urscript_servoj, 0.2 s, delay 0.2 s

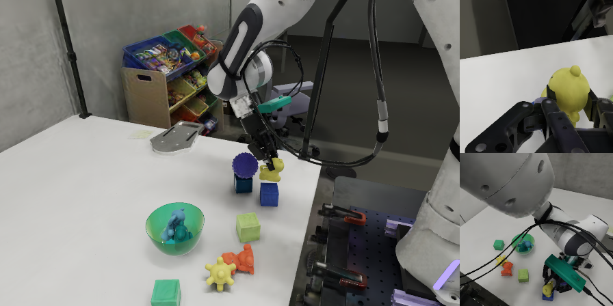R joints -18 40 -15 -108 5 111 -23, 379 -257 141, -54 25 -81, 26 96 13, 33. Camera 242 520 657, 29 -80 -52, -94 -34 0
servoj([-0.3158, 0.7063, -0.2606, -1.8798, 0.0917, 1.9382, -0.3944])
rq_move(161)

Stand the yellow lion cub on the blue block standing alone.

servoj([-0.3091, 0.7214, -0.2623, -1.8787, 0.0963, 1.9525, -0.3901])
rq_move(254)
